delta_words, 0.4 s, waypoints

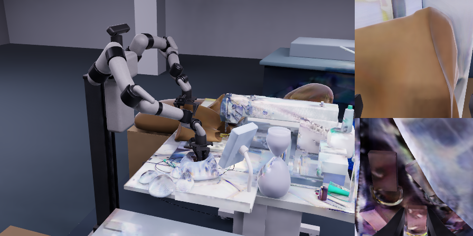R 119 808 1594, 6 98 -20, 94 2 34, 18. L 51 674 1927, -1 100 -1, -93 0 36, 89. Camera 843, 0 34 94, 100 0 0

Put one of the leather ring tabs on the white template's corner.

R right 2 down 2 away 2 tipright 1 close 11
